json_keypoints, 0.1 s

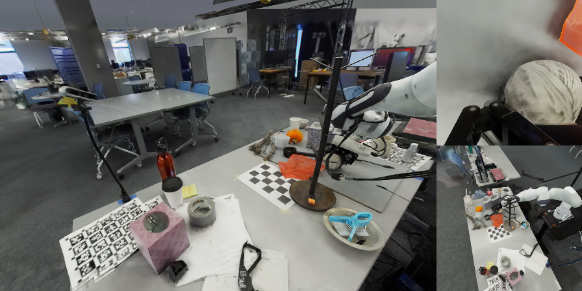R 674 -400 29, 29 4 -96, 92 27 29, 78. Camera 428 477 542, 71 -54 -45, -63 -77 -7
{"arm": {"points": [638.6, -405.2, 143.4, 628.5, -413.5, 14.4, 718.6, -386.9, 43.0]}}

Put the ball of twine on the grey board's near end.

{"arm": {"points": [616.2, -402.8, 178.9, 623.5, -406.0, 55.6, 676.8, -389.8, 72.1]}}
